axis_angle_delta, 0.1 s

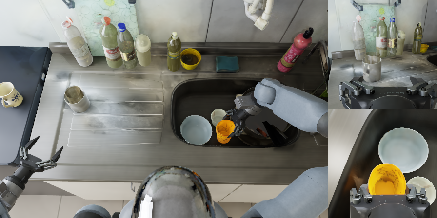R 439 -229 114, -14 36 -92, 96 28 -4, 73. L 302 457 295, 90 -35 -26, -36 -93 -1, 103. Camera -1 3 1209, 44 4 -90, 4 -100 -3

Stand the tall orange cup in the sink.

right position: 0.0 0.0 -1.1; rotation: -0.53 -0.55 0.64 0.1; gripper: 5.7
